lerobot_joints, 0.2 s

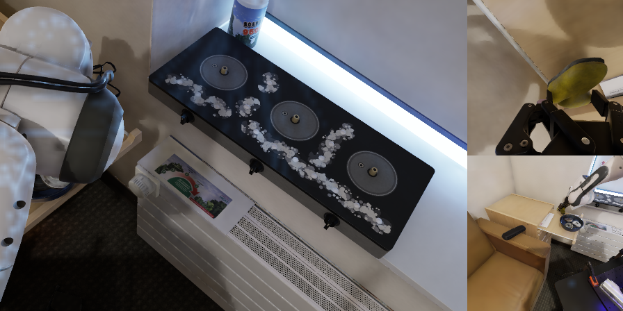R joints -21 59 17 -95 -21 177 -12, 758 -29 7, 45 12 -89, -27 96 0, 66. Camera -3 -211 885, 54 -21 -82, -10 -98 18
{"j1.pos": -21.0, "j2.pos": 59.2, "j3.pos": 17.1, "j4.pos": -95.1, "j5.pos": -21.1, "j6.pos": 177.3, "j7.pos": -11.9, "grip.pos": 73}

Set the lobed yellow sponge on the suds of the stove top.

{"j1.pos": -27.1, "j2.pos": 47.0, "j3.pos": 21.6, "j4.pos": -103.6, "j5.pos": -20.4, "j6.pos": 172.3, "j7.pos": -11.8, "grip.pos": 28}
